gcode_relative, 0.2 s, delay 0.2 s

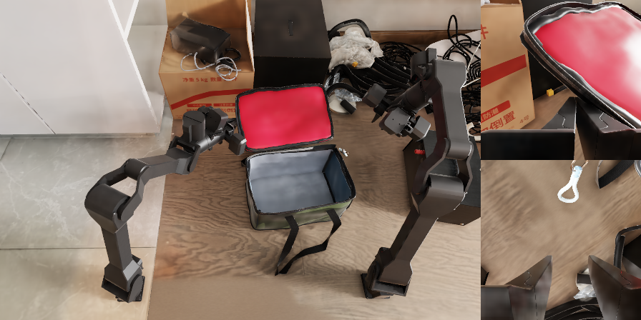R 414 -375 210, 22 18 -96, 56 78 28, 30. L 461 43 167, 69 -69 -21, -71 -70 0, 0. Camera -127 41 881, 53 -1 -85, -1 -100 0

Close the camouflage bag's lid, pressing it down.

T1 G91 G1 X0.0 Y0.0 Z0.0 A0.0 B0.0 C0.0 S30.5
T2 G91 G1 X-14.5 Y-4.4 Z26.2 A0.0 B0.0 C-1.2 S0.0
